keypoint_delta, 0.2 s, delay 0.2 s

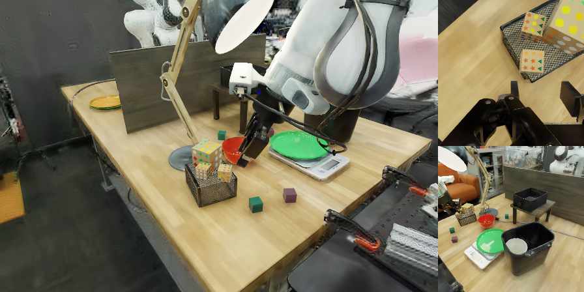R 48 308 500, -42 90 9, 13 -3 99, 51. Camera 434, -1 49 87, 100 2 0

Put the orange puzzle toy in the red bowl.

R487503499491496495500501502
